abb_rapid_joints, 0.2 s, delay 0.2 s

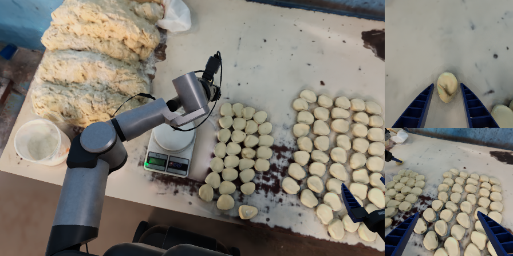R joints 34 -60 -58 -124 76 -62 64, 341 -408 212, 76 32 -57, 39 -92 0, 102. L joints -80 32 -67 -61 -127 -58 -134, 616 61 29, 57 -10 -82, -17 -98 0, 46. Camera 191 19 892, 28 7 -96, 24 -97 0
T_ROB_R: MoveAbsJ [34.5,-60.0,-58.0,-123.5,75.6,-61.7,63.8], vmax, fine, tool0;
T_ROB_R: g_MoveTo 102.2;
T_ROB_L: MoveAbsJ [-79.7,31.5,-66.5,-61.3,-126.8,-58.5,-134.1], vmax, fine, tool0;
T_ROB_L: g_MoveTo 46.3;

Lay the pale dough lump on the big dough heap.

T_ROB_L: MoveAbsJ [-78.4,28.4,-64.3,-56.2,-128.6,-57.2,-131.5], vmax, fine, tool0;
T_ROB_L: g_MoveTo 37.1;
